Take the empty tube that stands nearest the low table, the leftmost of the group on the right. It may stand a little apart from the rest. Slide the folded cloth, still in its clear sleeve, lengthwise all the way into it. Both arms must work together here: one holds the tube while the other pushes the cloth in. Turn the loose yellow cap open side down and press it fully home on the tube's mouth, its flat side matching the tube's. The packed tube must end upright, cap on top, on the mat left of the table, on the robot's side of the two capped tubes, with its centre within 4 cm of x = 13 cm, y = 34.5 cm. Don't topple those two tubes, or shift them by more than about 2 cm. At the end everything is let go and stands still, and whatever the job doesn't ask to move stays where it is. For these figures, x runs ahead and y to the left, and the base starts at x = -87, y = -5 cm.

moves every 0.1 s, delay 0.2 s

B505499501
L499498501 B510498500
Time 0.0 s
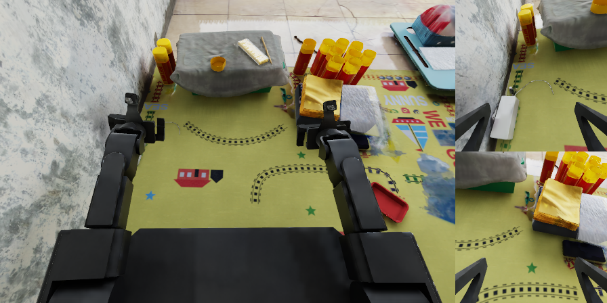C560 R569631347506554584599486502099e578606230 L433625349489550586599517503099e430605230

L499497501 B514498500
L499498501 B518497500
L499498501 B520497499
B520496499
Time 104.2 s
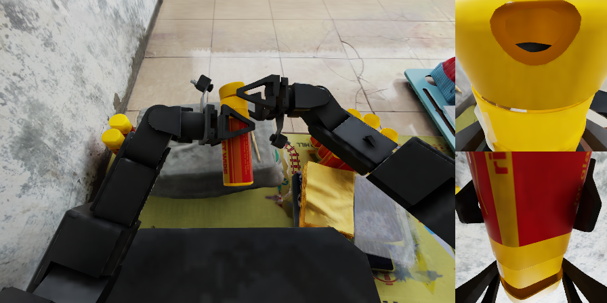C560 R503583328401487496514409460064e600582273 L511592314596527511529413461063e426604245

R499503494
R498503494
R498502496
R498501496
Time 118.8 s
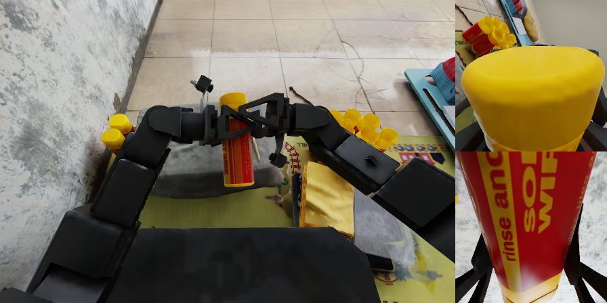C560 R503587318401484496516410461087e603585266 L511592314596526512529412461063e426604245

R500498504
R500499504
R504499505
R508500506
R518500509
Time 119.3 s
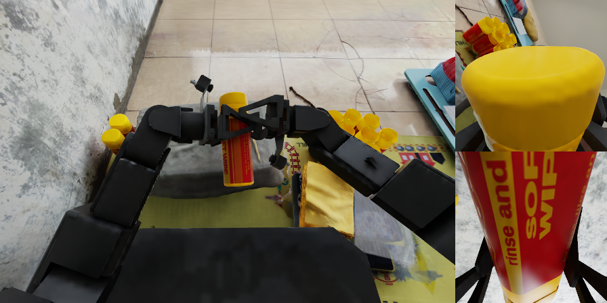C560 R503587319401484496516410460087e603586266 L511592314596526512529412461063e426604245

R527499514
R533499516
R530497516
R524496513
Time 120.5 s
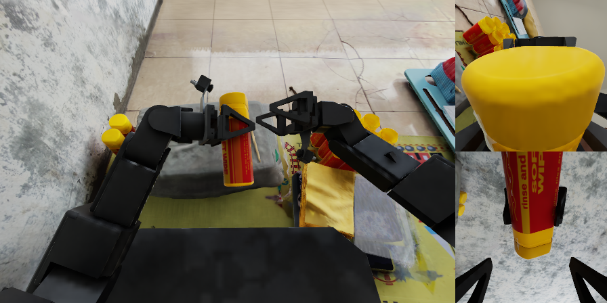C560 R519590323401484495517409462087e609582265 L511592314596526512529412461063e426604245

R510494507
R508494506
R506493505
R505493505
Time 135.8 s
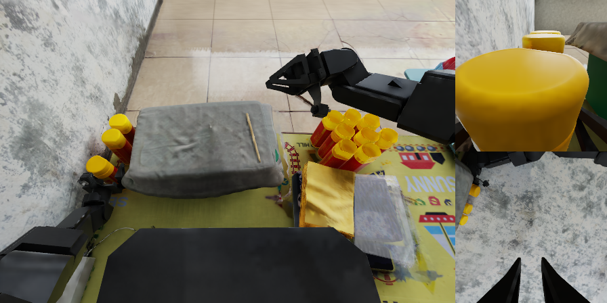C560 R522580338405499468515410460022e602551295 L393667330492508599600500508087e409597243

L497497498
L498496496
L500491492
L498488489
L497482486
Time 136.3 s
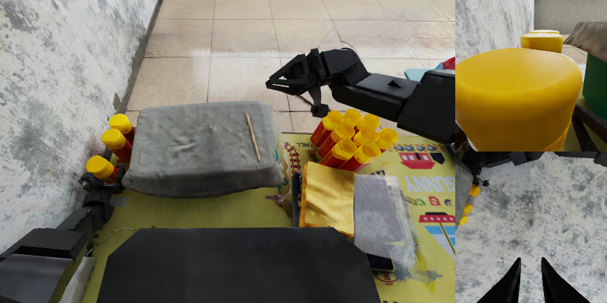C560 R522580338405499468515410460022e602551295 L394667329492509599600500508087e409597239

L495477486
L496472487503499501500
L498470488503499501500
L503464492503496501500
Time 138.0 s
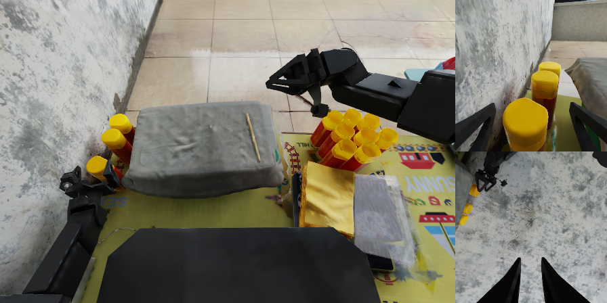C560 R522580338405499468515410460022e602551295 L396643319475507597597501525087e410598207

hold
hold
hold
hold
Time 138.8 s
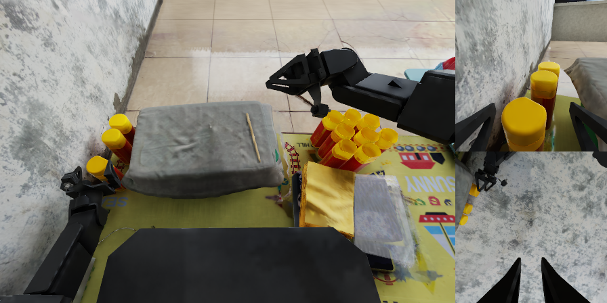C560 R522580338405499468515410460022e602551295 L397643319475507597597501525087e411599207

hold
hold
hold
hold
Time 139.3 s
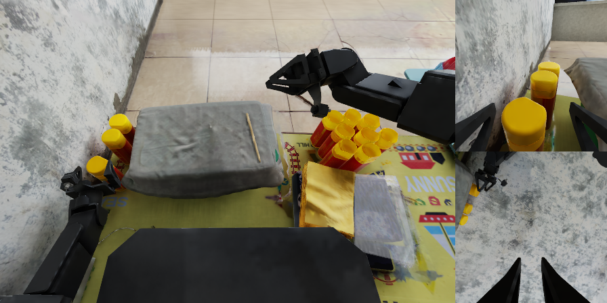C560 R522580338405499468515410460022e602551295 L397643319475507597597501525087e411599207

done
